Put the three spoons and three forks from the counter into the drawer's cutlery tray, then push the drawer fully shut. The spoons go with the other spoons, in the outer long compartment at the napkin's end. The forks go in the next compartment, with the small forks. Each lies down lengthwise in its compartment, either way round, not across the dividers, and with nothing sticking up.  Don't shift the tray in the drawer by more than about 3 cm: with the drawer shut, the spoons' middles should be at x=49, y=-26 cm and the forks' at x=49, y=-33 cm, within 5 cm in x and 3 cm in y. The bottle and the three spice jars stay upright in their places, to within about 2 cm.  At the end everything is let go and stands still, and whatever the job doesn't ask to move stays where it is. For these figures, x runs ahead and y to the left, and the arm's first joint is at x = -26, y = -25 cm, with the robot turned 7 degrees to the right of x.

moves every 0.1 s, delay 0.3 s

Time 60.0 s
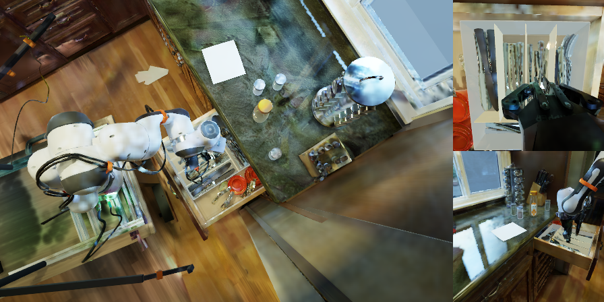C584 R468839284480597487447500585020e400689267

R469427487506499491500
R470445489505498494500
R472465491503498497500
R477483492
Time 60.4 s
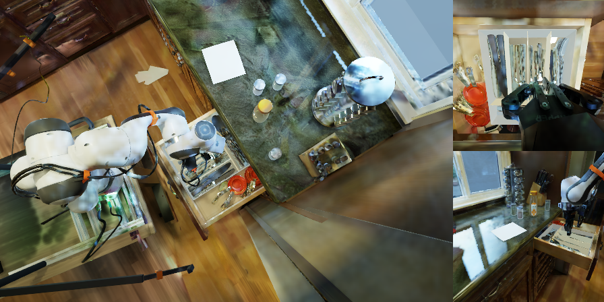C584 R469825284487599491448501585020e390684262

R481495493
R485499493
R487498494
R490496495
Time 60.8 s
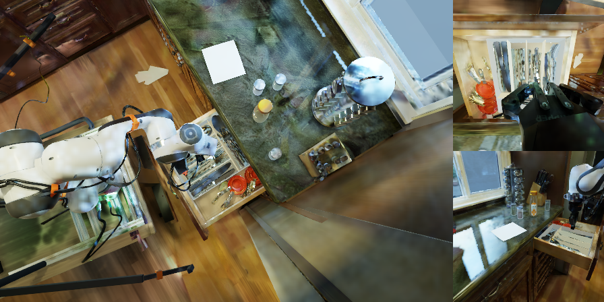C584 R465814283492600495448500585020e377681255

R493495496
R496495498
R498497499
hold
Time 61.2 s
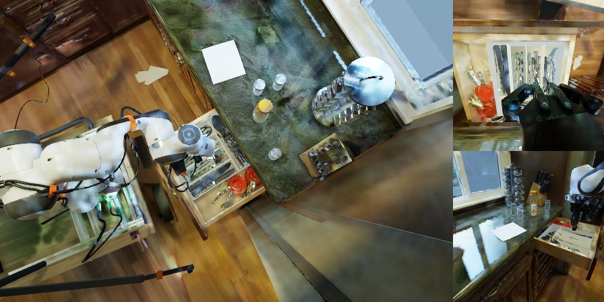C584 R463815282491599494447500585020e376680255

hold
hold
R501502501
R501501501
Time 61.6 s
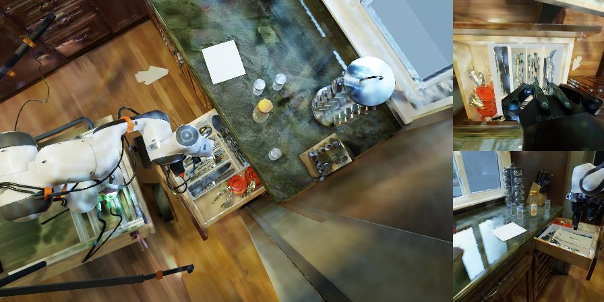C584 R462813281491599494447500585020e374680254

R501501501
R501501501
R501501501
R501501501
R501501501
R501501501
R501501501
R501501501
R502501501
R502501501
R502500500
R502500501
R503499501
R503499501
R502499501
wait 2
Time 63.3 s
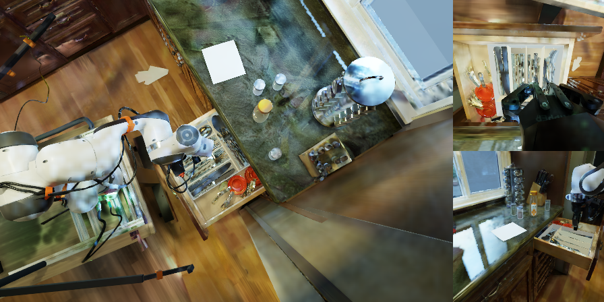C584 R461814281490599494446500584020e374680254

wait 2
R495501487500500499500
R491501475501500498500
R486502462
R481501453502499497500
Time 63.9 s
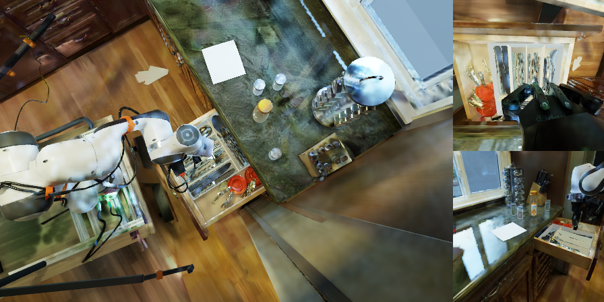C584 R462813281491599494446500584020e374680254

R478500450502499496500
R481498464503499495500
R480498466503498494500
R479498465503498494500
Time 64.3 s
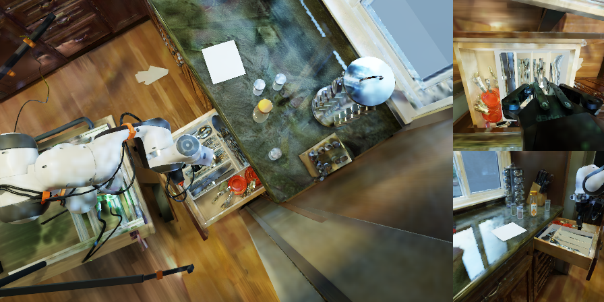C584 R460815271489599494448500585020e372680252

R477499459503498494500
R481499468503498495500
R480499468503498495500
R480500467503498495500
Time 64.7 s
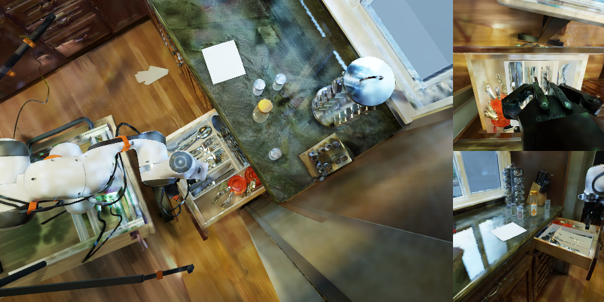C584 R456815259491599495448500586020e366680248

R479501462503498494500
R483501471503498494500
R482501470503498494500
R482501469503497494500
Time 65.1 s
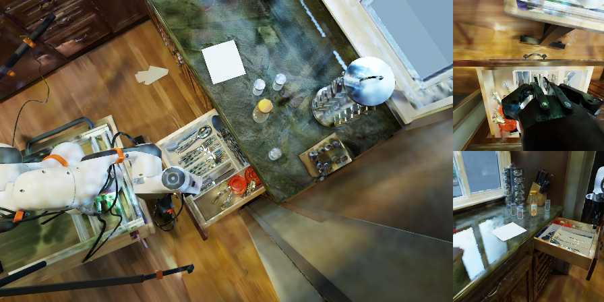C584 R452815248492600496449500586020e360680246

R480502464503497494500
R483501473503497495500
R484511476503498495500
R486520478503498494500
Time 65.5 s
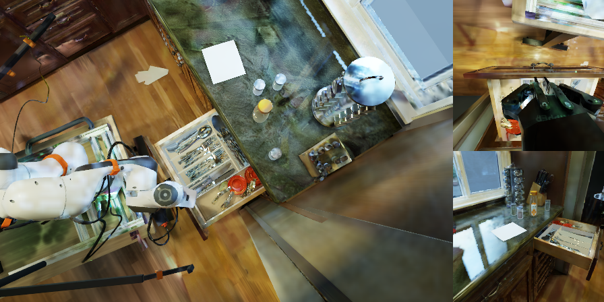C584 R448815236494600497449500586020e355681244

R486528477503498495500
R489539485502498496500
R495547494501497497500
R498545501500497498500
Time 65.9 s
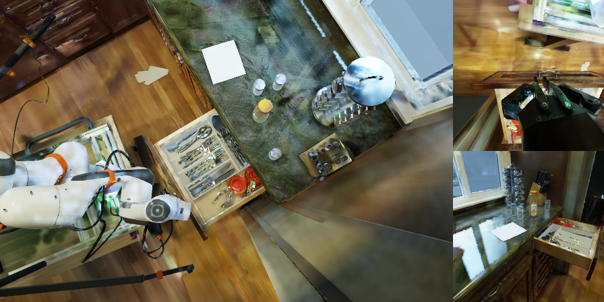C584 R444818226497600499449500586020e354681243

R505538507
R511529512
R518519515
R523511515
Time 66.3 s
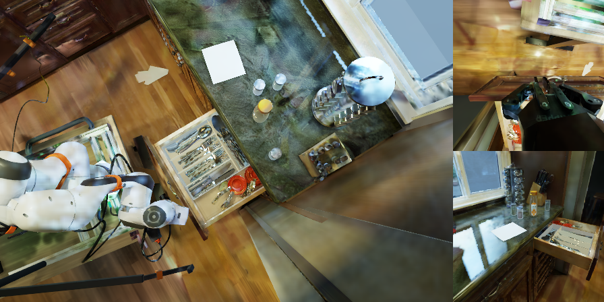C584 R442828223499600499448500585020e362681243

R527506515
R529504516
R500500500500500500500
R500500500
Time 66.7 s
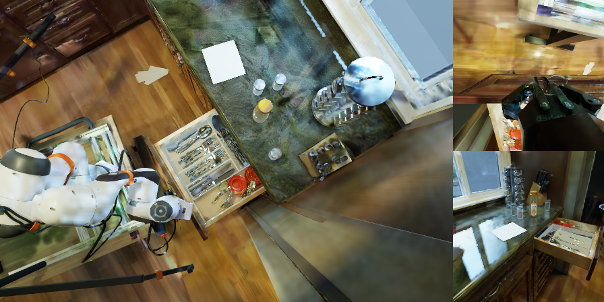C584 R446833227498600499447500585020e373681244

R497500499
R497499499
R497499499
R500500501
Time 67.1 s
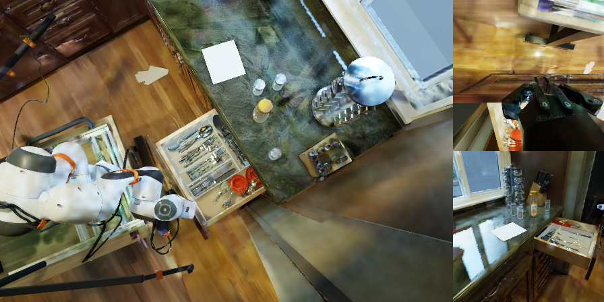C584 R448834227498600499448500585020e376681245

R503500503
R506500505
R508500507
R512501511
R517501514
R522501518
R525501519
R529502522501499499500
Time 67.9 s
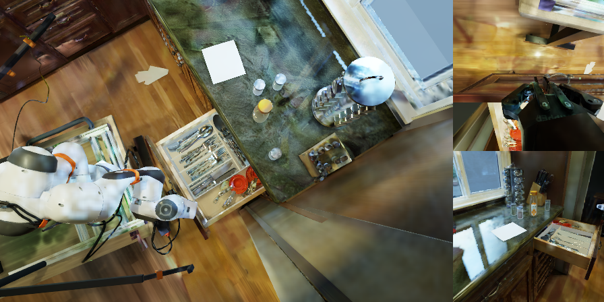C584 R449834227498600499448500585020e377681245

R531502524
R532502526501499498500
R533502527
R534503527502498497500
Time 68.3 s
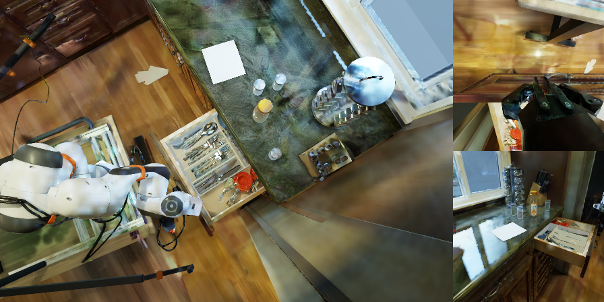C584 R455834231498600499448500586020e381682247

R535502527504498495500
R536502526505498493500
R537502525506499491500
R538502524506499489500
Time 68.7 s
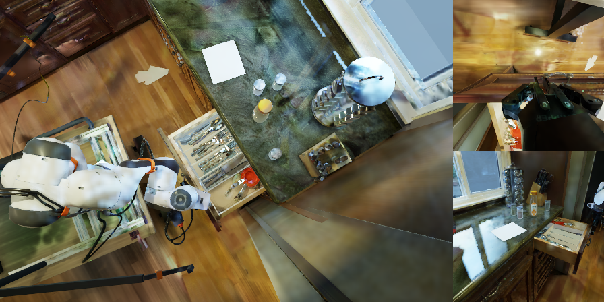C584 R463834237500600500448500586020e387683250

R539502524506499489500
R539501523506499489500
R540500522506499489500
R540500521506500488500
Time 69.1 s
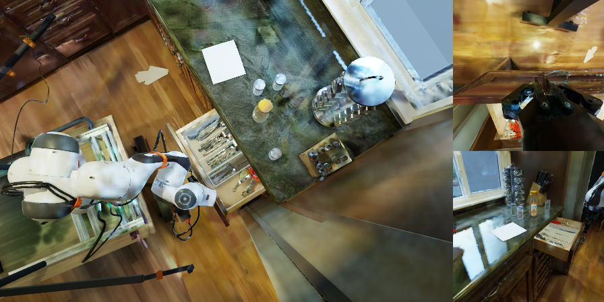C584 R472834244507599508448497586020e392684254

R540499519506500488500
R540499518506500488500
R540499518506500488500
R540499517506500488500
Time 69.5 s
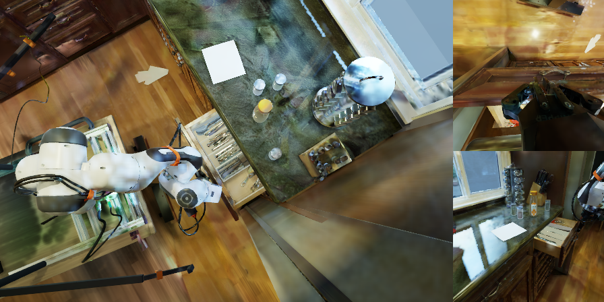C584 R482835251516597516448495585020e398687257

R541499517506500489500
R541499518506500489500
R541498518506500489500
R541498518506500489500
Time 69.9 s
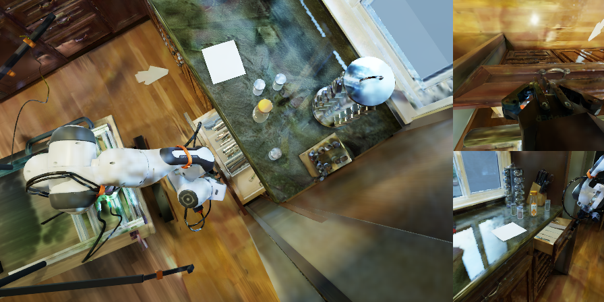C584 R491835257526594524448493585020e403689259

R541498519507500489500
R542498519508500488500
R542498519508500488500
R540497518507500489500
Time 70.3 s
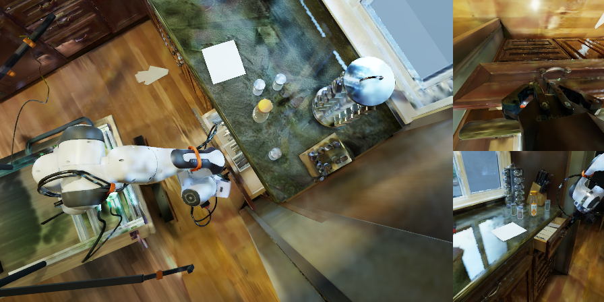C584 R502836264536588530448492585020e409693260

R538497517506500491500
R534497515503500493500
R531497513501500495500
R530497513500500496500
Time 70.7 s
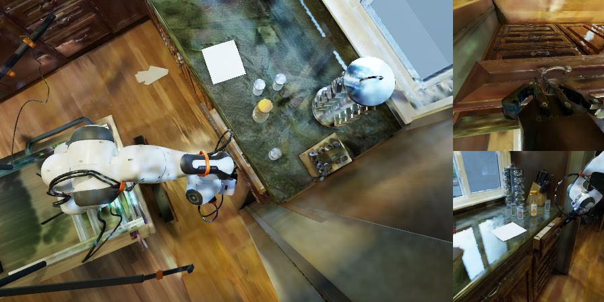C584 R511836269544582537448490585020e413696260

R532496514500500497500
R531496514
R529496513
R525496510
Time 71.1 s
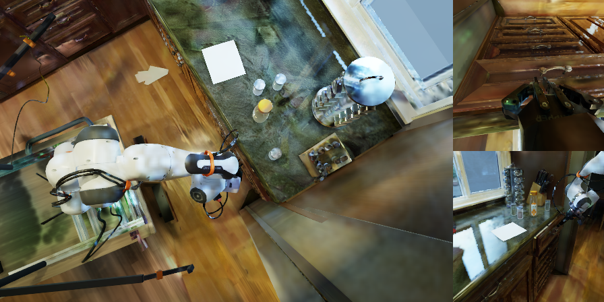C584 R515836272545581538447490584020e416698261

R518498506
R500500500500500500500
R500500500
hold
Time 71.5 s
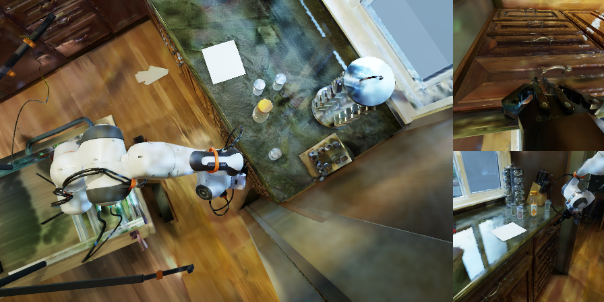C584 R521835275547580539446490584020e418700261

hold
R495494497500500500515
R490489494500500500515
R480478487500500500538
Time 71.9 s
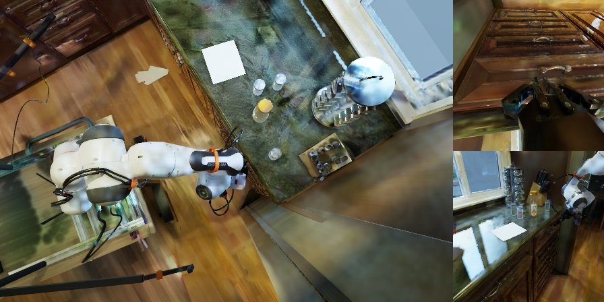C584 R521835275546580539446490584020e418700261

R470468481500500500528
R459459476500500500540
R452453475500500501540
R458462482501500501537
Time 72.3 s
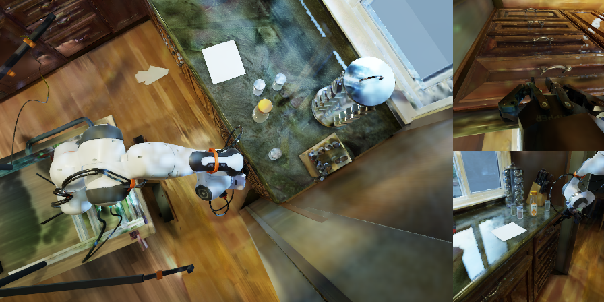C584 R521834274547579539447491584039e417699261

R466473489501500501528
R474485495501500502519
R479494497501500502510
R483497497
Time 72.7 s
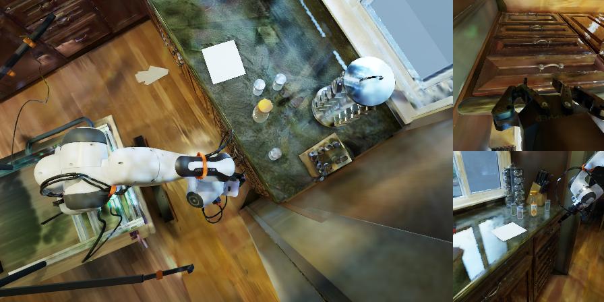C584 R514824268548579538446492584073e408692258

R485497497
R488496497
R492494498
R496495500
